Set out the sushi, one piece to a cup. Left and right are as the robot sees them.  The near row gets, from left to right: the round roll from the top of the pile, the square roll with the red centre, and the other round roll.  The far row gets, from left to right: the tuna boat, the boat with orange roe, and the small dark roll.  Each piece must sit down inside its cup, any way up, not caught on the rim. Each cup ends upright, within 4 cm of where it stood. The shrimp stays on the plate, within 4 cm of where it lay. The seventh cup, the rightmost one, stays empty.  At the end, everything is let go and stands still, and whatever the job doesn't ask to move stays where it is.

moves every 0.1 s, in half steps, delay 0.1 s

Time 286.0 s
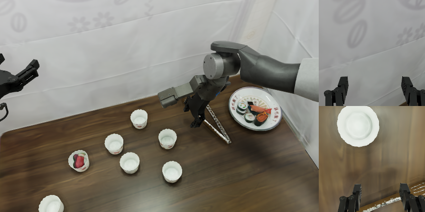C556 R522680362480598504469490594052e599590318 L424597347522514597598500478073e420646229

R569496528500502492495e528502491
R569498528498502491500e526504491
R564496525498502493500
R565496527498502493500
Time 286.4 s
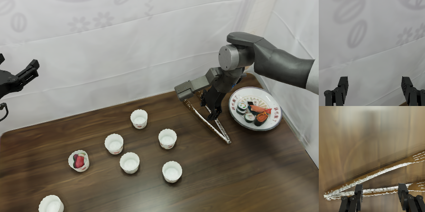C556 R536680367486599503469492595048e603590317 L424597347522514597598500478073e420646229

R569498528498502493500
R569498528498502491500
R569496526498502491500
R569496528498502491500
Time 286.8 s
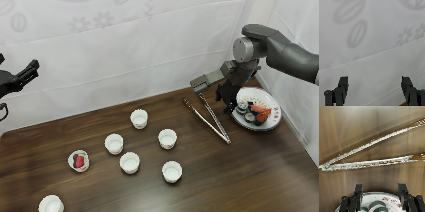C556 R549679372491600502469495595048e606589316 L424597347522514597598500478073e420646229

R565496527498502493500
R541498516
R533498514499502496500
R534498512e494486500
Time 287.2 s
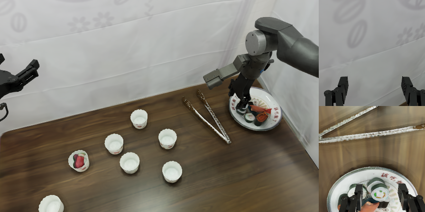C556 R561679377496600501470498595048e607588315 L424597347522514597598500478073e420646229

R533498514499500496500e494484500
R526498512
R517500507
R515500504501500498500
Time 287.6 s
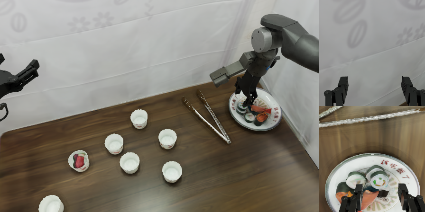C556 R566678379498600501470499595048e607587315 L424597347522514597598500478073e420646229

R517500505
R515498504499500498500
R515498506
R513500506499500498500
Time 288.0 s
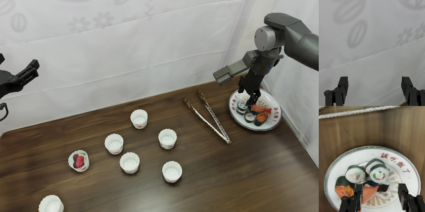C556 R568678380499600501470499595048e607587315 L424597347522514597598500478073e420646229

R512502503
R506502500
hold
hold
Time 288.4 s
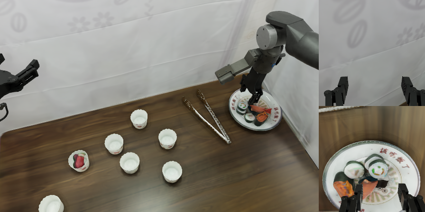C556 R570678381499600500470499595048e607587315 L424597347522514597598500478073e420646229

hold
R501524498
R499542498
R499538498501498498500
R499528498
R498526499
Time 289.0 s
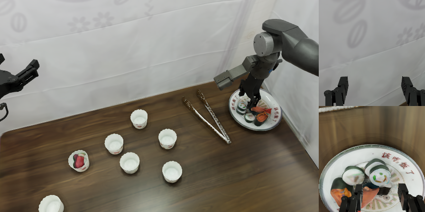C556 R570684381500600501470499595048e606589316 L424597347522514597598500478073e420646229

R499526498
R498520499
R498516499
R498514499
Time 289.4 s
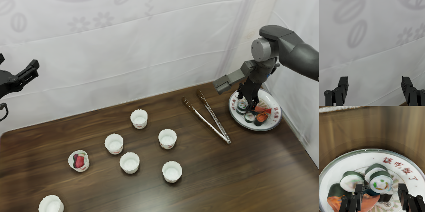C556 R570688381501600501469499595048e606591316 L424597347522514597598500478073e420646229

R498514501
R498514501
R496516499
R496510499
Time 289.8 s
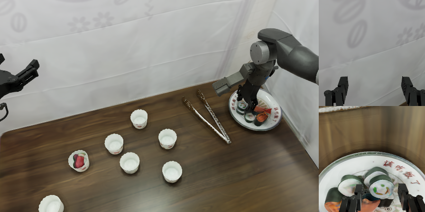C556 R570691381501600501469500595048e605592317 L424597347522514597598500478073e420646229

R498504499500500500473
R498500501500500500473
R498500501500500500483
R498500501500500500489
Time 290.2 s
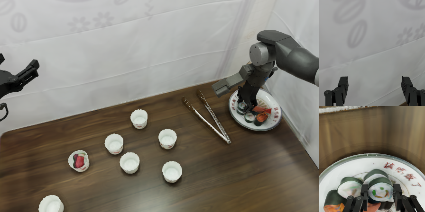C556 R570692381501600501469500595033e605593317 L424597347522514597598500478073e420646229

R498500499499500502489
R498500499499500502489
hold
hold
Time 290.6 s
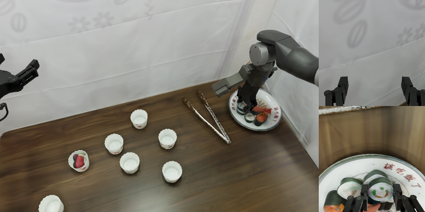C556 R570692381500600500469500595033e605592317 L424597347522514597598500478073e420646229

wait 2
R498472499
R498444499
R486428498
R476432489
R457452477499502502490
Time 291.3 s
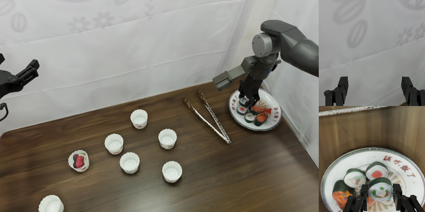C556 R569682379500600500470500595033e606588316 L424597347522514597598500478073e420646229

R444470471
R435486464499502502490
R433494464
R433498464501502502490
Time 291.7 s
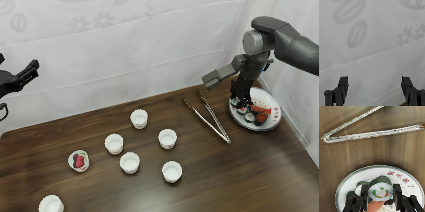C556 R558677373499600499472500596033e605585315 L424597347522514597598500478073e420646229

R433498464
R433498464499500504490
R434498462
R436500463499502502490
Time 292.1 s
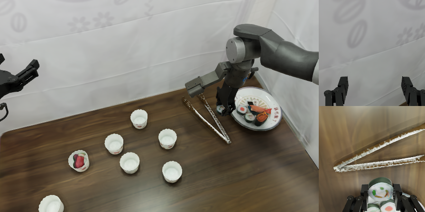C556 R545677366497600499474500596033e602584316 L424597347522514597598500478073e420646229

R434500462499502502490
R434502462499502502490
R436502463499502502490
R436500463499502504490
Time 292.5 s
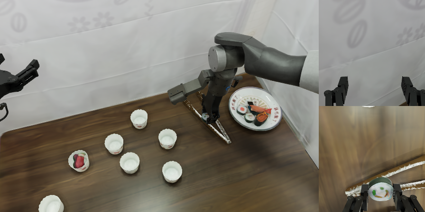C556 R532677359496600499476500597033e597585318 L424597347522514597598500478073e420646229

R436500463
R434500462501502502490
R434500462
R435500460499502504490
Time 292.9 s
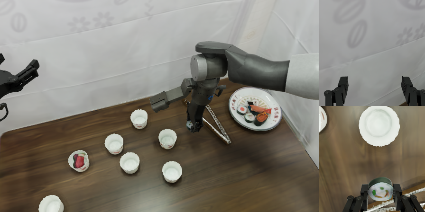C556 R520677351494600499479500598033e591586320 L424597347522514597598500478073e420646229

R435502460
R436502461499502504490
R435500460498502506490
R436500463500502508490
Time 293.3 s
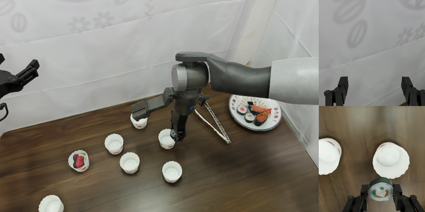C556 R507678344491600498481500598033e585589321 L424597347522514597598500478073e420646229

R436500461500502508490
R437500459498502508490e466508503
R435500458498502508490e464506502
R440500464500502508490
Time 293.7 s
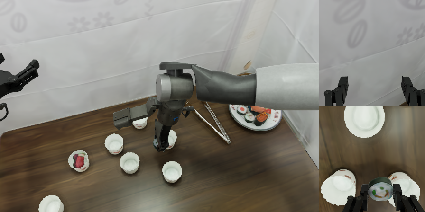C556 R494678336485599497483500599033e579593322 L424597347522514597598500478073e420646229

R438500461499502512490
R437500459499502512490
R436500456497502512490e473520498
R436498454496502513490e473516498
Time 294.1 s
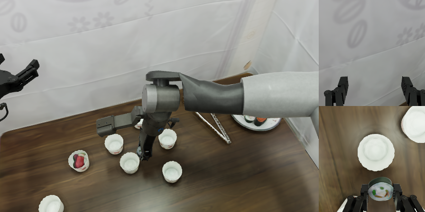C556 R481678328477597497485500599033e574599322 L424597347522514597598500478073e420646229

R438498461500502515490
R440500457497502516490
R439500453497502516490
R438500455497504516490e474516495
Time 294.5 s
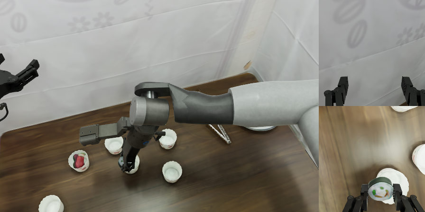C556 R469678320467594496487499599033e569604321 L424597347522514597598500478073e420646229

R437500452497502516490e470504495
R442500462500502513490
R441502458498502514490
R438500457497502516490
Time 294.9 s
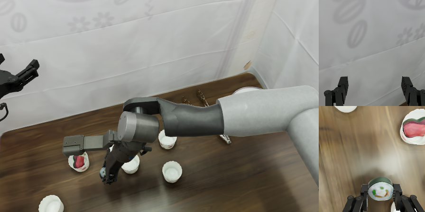C556 R456678312456590496490499599033e563608320 L424597347522514597598500478073e420646229

R438500457497502516490e467510490
R438498457497504516490e465506490
R444502463500504513490
R468504474500500508490
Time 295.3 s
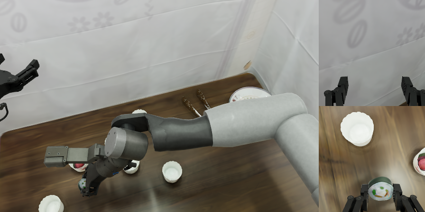C556 R443677304446584496493500600033e558612318 L424597347522514597598500478073e420646229

R469500476500500508490
R466498480502502509490
R464500473500502508490
R476500483
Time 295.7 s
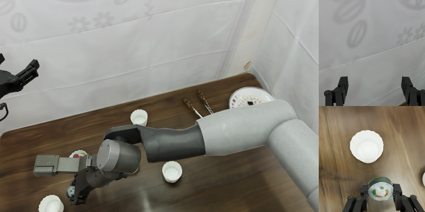C556 R437677299441581497494499600033e554615316 L424597347522514597598500478073e420646229

R481500486499500504490
R481498488500500506490
R482500489
R486500490
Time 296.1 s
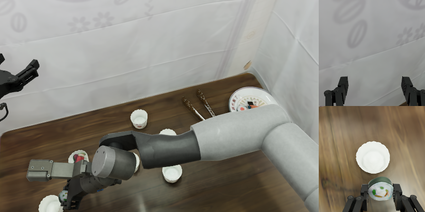C556 R433677296438579496494500600033e551617315 L424597347522514597598500478073e420646229

R488500492501500502490
R488498492501502504490
R488500492
R488498490
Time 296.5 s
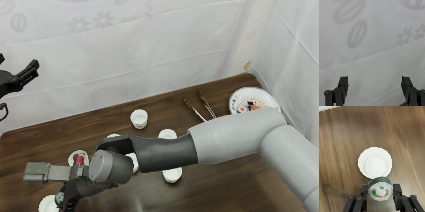C556 R430678295437577497495499600033e550618314 L424597347522514597598500478073e420646229

R493498496
hold
hold
hold
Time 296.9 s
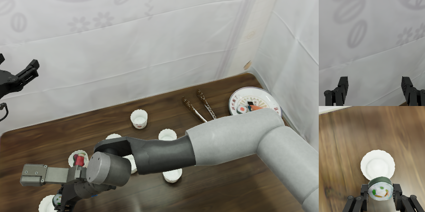C556 R429677294437577497495500600033e548618313 L424597347522514597598500478073e420646229

R478506498499500502490
R459514496
R470516495
R480518498
R479520500
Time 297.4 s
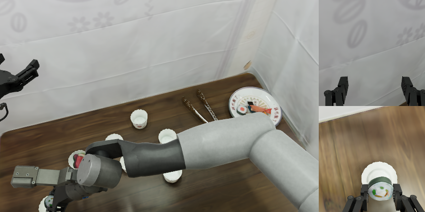C556 R423679294436576497495500600033e544619310 L424597347522514597598500478073e420646229

R480520496
R485518500
R492512500e494514492
R497510497
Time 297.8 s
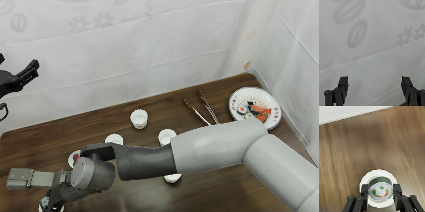C556 R420682294436576497495499600033e540620308 L424597347522514597598500478073e420646229

R499510498
R499514496e502516494
R499516498
R499516498
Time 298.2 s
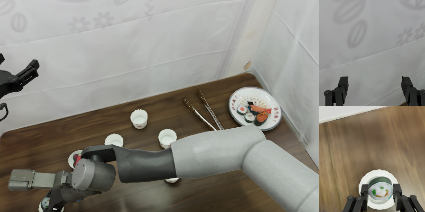C556 R419684294435576497495499600033e541624306 L424597347522514597598500478073e420646229

R499510498
R499504498500500500514
R498500499501498498508
R499500498501498498505
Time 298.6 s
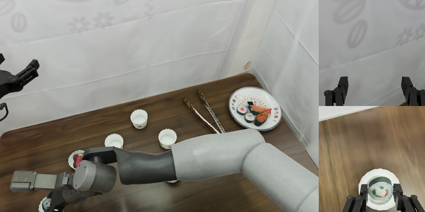C556 R419686293435576497495500600038e541626306 L424597347522514597598500478073e420646229

hold
hold
hold
hold
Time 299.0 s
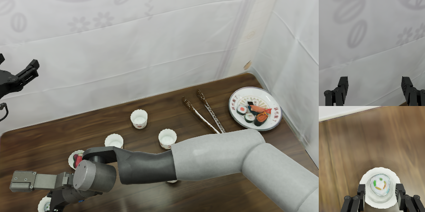C556 R419686293435576497495500600041e541626306 L424597347522514597598500478073e420646229

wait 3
R504474501
R507446504500498500500
R524444519500492500500
R545462532501488496500
R557484542502488492500
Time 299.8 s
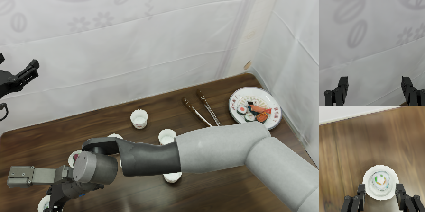C556 R424677295437577493489501599041e545621310 L424597347522514597598500478073e420646229

R561496541504486493500
R564504544505484491500
R562504543503484490500
R562504543504484493500
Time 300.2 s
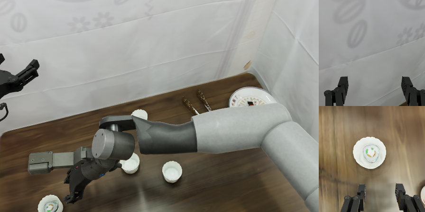C556 R435677301442580487479500598041e552615316 L424597347522514597598500478073e420646229

R564504544504484493500
R565506542504486493500
R562504543504486493500
R563504541504484493500
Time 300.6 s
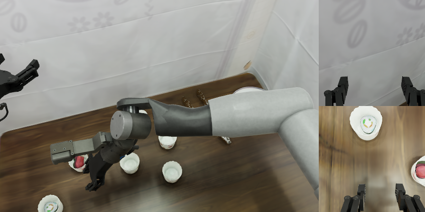C556 R447677309448583482468500595041e560607319 L424597347522514597598500478073e420646229

R562504543505484491500
R565504542505486491500e533482508
R564504544504486493500e536488506
R563502541502486494500
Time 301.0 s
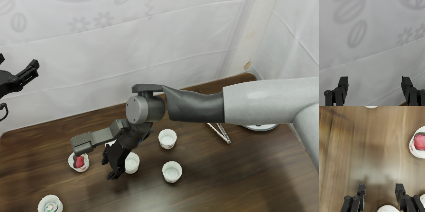C556 R460678316455587479456500590041e567602321 L424597347522514597598500478073e420646229

R563502541504486493500
R564504544506486493500
R562504543506484493500
R564504544504484493500
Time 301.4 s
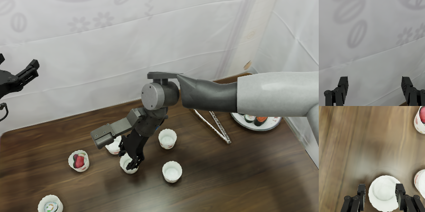C556 R472678323461589476446499584041e573598322 L424597347522514597598500478073e420646229

R564504544504486493500
R564504544506486493500e529496500
R565504542506486493500e529498500
R562502539506486495495
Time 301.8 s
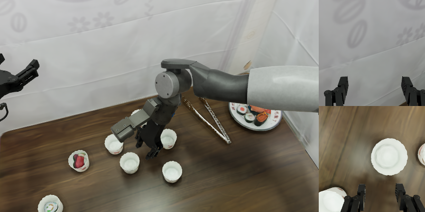C556 R485679331469592475436500577041e578596322 L424597347522514597598500478073e420646229

R563502541506486493495
R565502542506486493500
R565502542506486493500
R565504542506484493500
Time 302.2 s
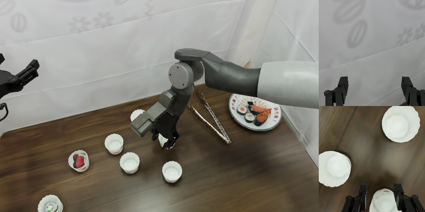C556 R497679338475594475428499569037e582594322 L424597347522514597598500478073e420646229

R565502542506484495500
R565502542506486495500
R565502542506486495500e516480496
R565504540507486496500e514476496
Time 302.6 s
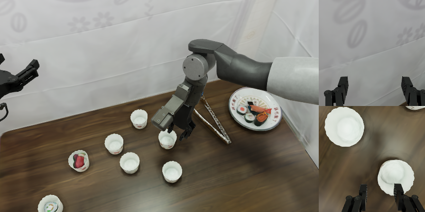C556 R510680345481595476420499560037e586592321 L424597347522514597598500478073e420646229

R567502542508486494500
R567502540508486494500
R565502540507486496500
R567502540507486496500
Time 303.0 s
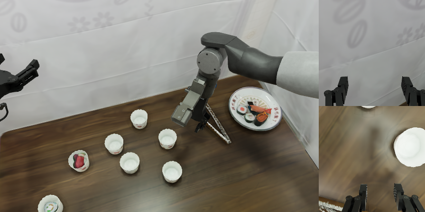C556 R522681353487597479413499550037e589589321 L424597347522514597598500478073e420646229

R565502540506486495500e509484496
R565502540506486495500e507482496
R567502542507486496500
R565502540509486496500
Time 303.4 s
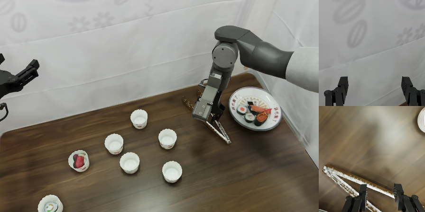C556 R535681360492598482408500539037e592587320 L424597347522514597598500478073e420646229

R565502540509486496500
R564502539507484498500
R565502540507486498500
R560504536507488498500
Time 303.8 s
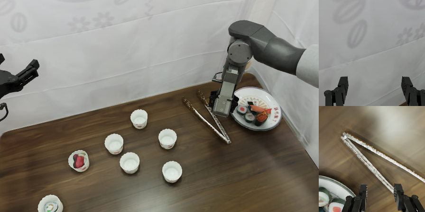C556 R548681368496599487404499528037e596587319 L424597347522514597598500478073e420646229

R552504528505490497500
R541502522504492499500
R525502514
R522502511502496501500
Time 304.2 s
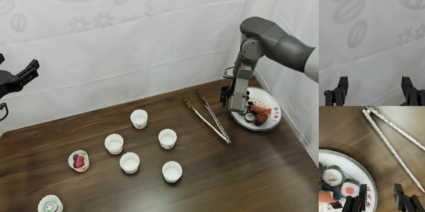C556 R556682373497600491402499521037e598588318 L424597347522514597598500478073e420646229

R522502511502494499500
R524502511
R518502509500498500500
R518502509502496501500
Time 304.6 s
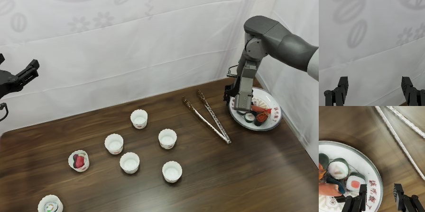C556 R560682375498600492402500518037e599588318 L424597347522514597598500478073e420646229

R517502507
R515500506
R514500508500498500500
R513502506
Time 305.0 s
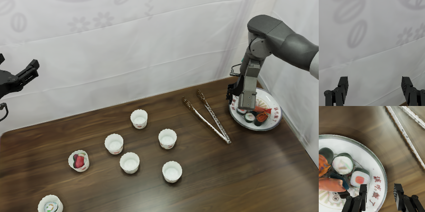C556 R562682377498600493401499516037e600589318 L424597347522514597598500478073e420646229

R508502502
R504502499
R504502499
R504502499
R504500499
R504500501
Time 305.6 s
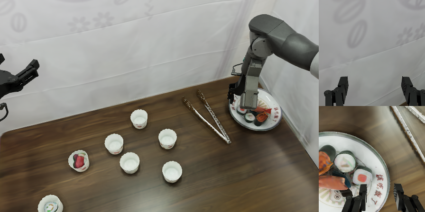C556 R563682377498600493401499515037e600589318 L424597347522514597598500478073e420646229

hold
hold
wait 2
R523502513504492499495
R543502525507488498495
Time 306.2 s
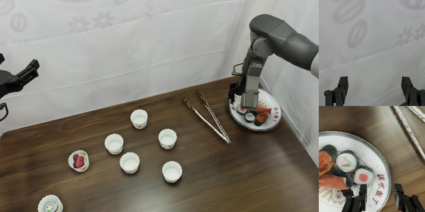C556 R564682378498600494401499514036e600589318 L424597347522514597598500478073e420646229

R539502522504492499500
R528500519504494501500
R528500519504492501500
R526500518504494501500
